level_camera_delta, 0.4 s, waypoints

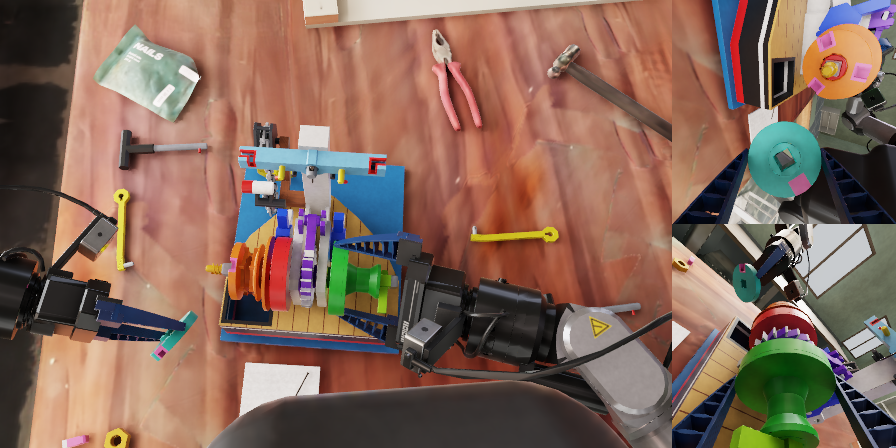R 9 639 181, -95 16 28, 6 -76 65, 90. L -205 657 119, 88 47 -10, 47 -88 1, 70. Camera 775, 0 93 37, 100 0 0

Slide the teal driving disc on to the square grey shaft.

R501500499499499500484 L495489545451452493485
